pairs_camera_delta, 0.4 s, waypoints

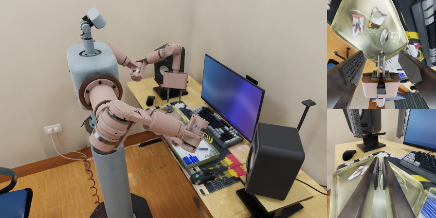R 58 11 1490, 24 -32 92, 97 15 -20, 6. L 66 -53 1495, -5 94 33, 98 12 -19, 68. Camera 953, 0 -83 -56

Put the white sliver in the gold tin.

R: position x=-5 y=+1 z=+0 rotation rx=+0.0 ry=-0.7 rz=-0.4 grip=-2 | L: position x=+0 y=+0 z=+0
